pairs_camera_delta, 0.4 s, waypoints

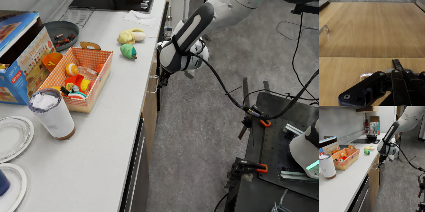R 4 -96 1021, -31 58 75, -10 77 -63, 0. Camera 809, 0 -64 -77

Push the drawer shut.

position x=-24 y=+3 z=+12 rotation rx=-0.1 ry=-0.3 rz=+0.7 grip=+1
